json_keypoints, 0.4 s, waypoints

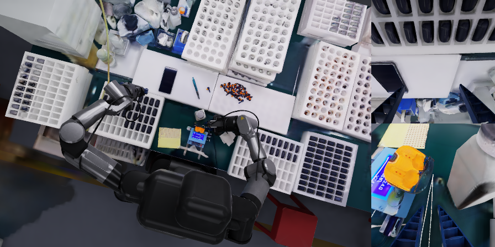R 331 -42 1, -23 67 -70, 95 33 0, 23. L 428 399 140, 34 0 -94, 0 100 0, 89. Camera 245 76 1287, 5 1 -100, 27 -96 1
{"right": {"points": [359.2, -122.5, 85.7, 310.9, -49.0, 1.3, 351.6, -35.0, 1.2]}, "left": {"points": [387.4, 398.8, 252.4, 428.4, 453.7, 139.7, 428.3, 344.7, 139.4]}}

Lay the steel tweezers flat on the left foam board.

{"right": {"points": [359.0, -121.6, 82.9, 310.7, -48.3, -1.7, 351.8, -34.1, -1.7]}, "left": {"points": [387.7, 398.9, 252.2, 428.1, 454.1, 139.4, 429.4, 344.7, 139.4]}}
